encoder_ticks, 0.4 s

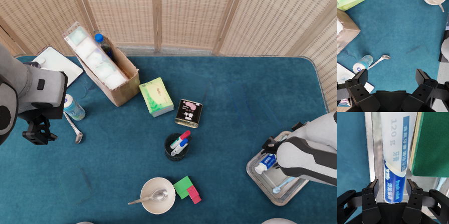R joints -94 18 59 -156 -28 152 -7, 309 -399 36, -12 14 -98, -73 -69 -1, 49. L joints 8 -41 -4 -152 -3 111 48, 331 273 329, 0 0 -100, -100 -7 0, 85. Camera 161 -7 865, 36 -1 -93, 4 -100 2
973,2256,2714,268,1724,3781,1964,49,2140,1581,2007,318,2019,3311,2590,85

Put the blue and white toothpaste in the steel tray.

813,2202,2903,256,1820,3738,1902,49,2140,1581,2007,318,2019,3311,2590,85
